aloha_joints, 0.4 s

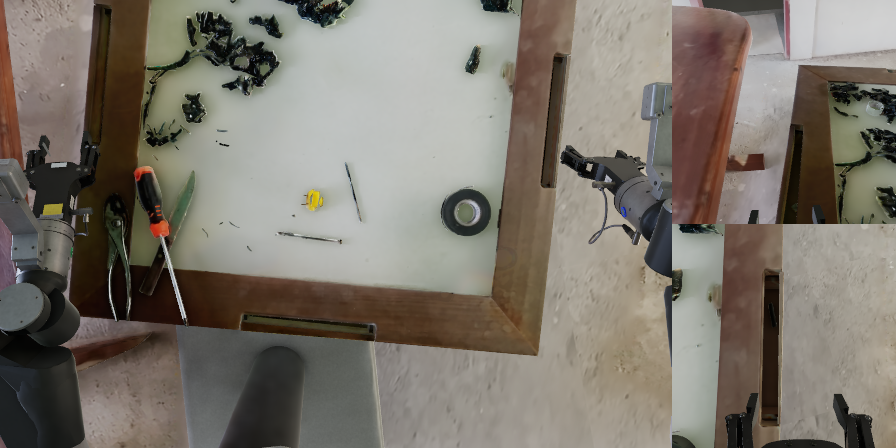R joints -5 78 -8 -83 87 49 -9, 424 -552 97, 42 -8 -91, -19 -98 0, 69. L joints 7 5 6 -111 -7 46 7, 503 216 118, 84 1 -54, -1 -100 -4, 52. Camera 379 -132 965, -3 -3 -100, -9 -100 3
[0.122, 0.093, 0.103, -1.941, -0.119, 0.798, 0.125, 0.74, -0.091, 1.363, -0.146, -1.451, 1.521, 0.860, -0.157, 0.99]

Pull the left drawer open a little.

[-0.095, -0.002, 0.110, -1.690, -0.102, 0.964, 0.225, 0.74, -0.091, 1.363, -0.146, -1.451, 1.521, 0.860, -0.157, 1.00]
